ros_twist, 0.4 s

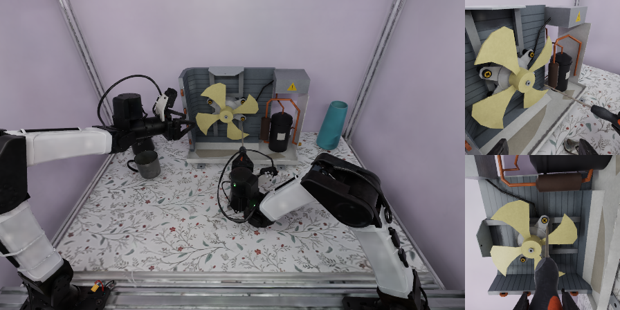R 397 -46 164, 100 -4 1, 1 2 -100, 28. L 455 142 278, 62 -76 -19, -77 -63 0, 60. Camera -176 -38 661, 77 4 -64, 4 -100 -1

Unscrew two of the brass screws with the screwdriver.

right_twist: {linear: {x: 0.025, y: -0.004, z: 0.011}, angular: {x: 0.02, y: -0.01, z: 0.01}}
right_gripper: {position: 0.000}
left_twist: {linear: {x: -0.001, y: -0.001, z: 0.000}, angular: {x: 0.00, y: -0.01, z: -0.01}}
left_gripper: {position: 0.060}
